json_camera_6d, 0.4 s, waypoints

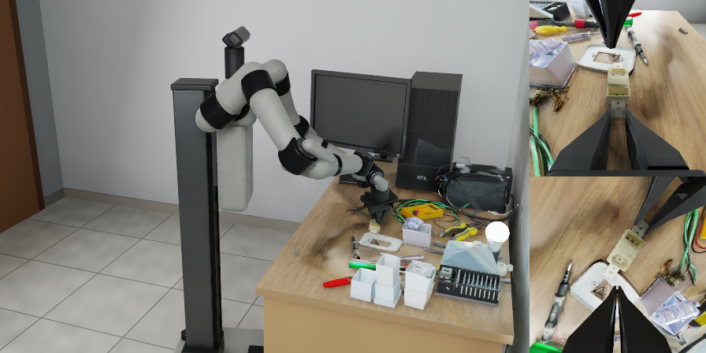R 363 140 1850, 7 83 55, 94 -25 25, 2. L 380 145 1963, -22 75 -62, -97 -8 25, 19. Base. Camera 829, 0 -94 -34
{"right": {"position": [0.363, 0.140, 1.850], "rotation": [-0.344, -0.494, 0.798, 0.936, -0.246, 0.251], "gripper": 0.002}, "left": {"position": [0.380, 0.145, 1.963], "rotation": [-0.135, -0.653, -0.745, -0.966, -0.082, 0.247], "gripper": 0.019}, "base": [0.000, 0.000, 0.000]}

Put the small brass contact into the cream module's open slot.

{"right": {"position": [0.359, 0.135, 1.867], "rotation": [-0.630, -0.435, 0.644, 0.774, -0.420, 0.474], "gripper": 0.000}, "left": {"position": [0.380, 0.145, 1.963], "rotation": [-0.134, -0.653, -0.745, -0.966, -0.083, 0.247], "gripper": 0.015}, "base": [0.000, 0.000, 0.000]}
